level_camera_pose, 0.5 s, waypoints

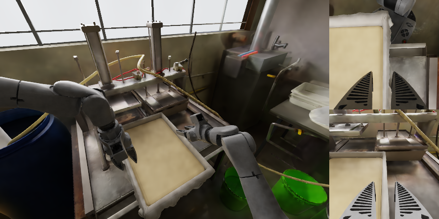R 103 564 568, -40 58 71, 87 0 50, 53. L -163 547 338, 13 99 2, -86 12 -49, 52. Base. Camera 712, 0 59 81, 100 0 0
R526641392460558571587500550053 L459637335513599502414512451052 B500500500

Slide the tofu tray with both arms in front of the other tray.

R525646392459558571587500550048 L459644335513599502414512451047
